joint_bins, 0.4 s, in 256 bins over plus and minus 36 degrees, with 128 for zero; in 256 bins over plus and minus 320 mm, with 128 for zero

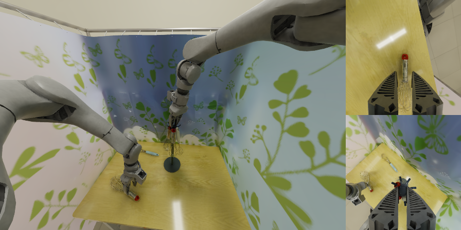R joints 84 -9 -135 -81 156 -55 -13, 555 16 412, 22 16 -96, 59 -81 0, 26. L joints -56 36 155 -117 -30 35 -33, 344 284 68, -10 18 -98, -89 42 17, 49. Base. Camera 48 23 775, 87 0 -50, 0 -100 0

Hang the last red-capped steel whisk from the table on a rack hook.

128 128 128 128 128 128 128 43 138 128 128 134 128 129 134 96 128 128 128
